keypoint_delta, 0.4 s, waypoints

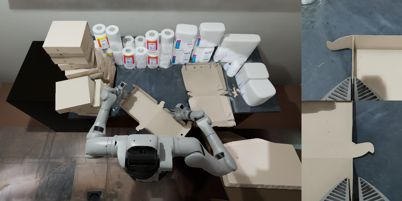R 171 1315 579, -51 74 44, 65 0 76, 12. L -184 1314 755, 37 82 44, 76 1 -65, 2. Camera 1370, 0 89 46, 100 0 0

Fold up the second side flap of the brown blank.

R520460470508500509492500491 L501500500496500503503500497
